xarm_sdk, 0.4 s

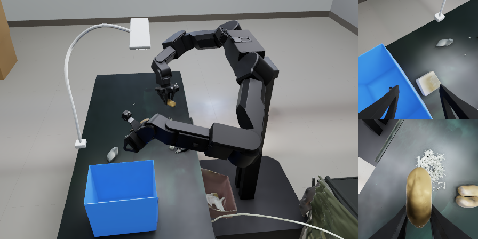R 327 -175 103, -12 25 -96, 83 56 4, 31. L 509 378 267, 56 -39 -73, -56 -83 2, 59. Camera 432 1384 1056, -9 -82 -56, -99 11 0
right.set_servo_cartesian([327.1, -174.6, 102.8, 177.3, -15.7, 124.6])
right.set_gripper_position(262)
left.set_servo_cartesian([508.6, 378.1, 267.2, 178.8, -43.2, -33.0])
left.set_gripper_position(503)

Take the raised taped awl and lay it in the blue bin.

right.set_servo_cartesian([350.5, -133.2, 125.5, 174.0, -26.9, 119.9])
right.set_gripper_position(1)
left.set_servo_cartesian([493.1, 325.2, 269.9, 177.3, -49.3, -42.8])
left.set_gripper_position(506)
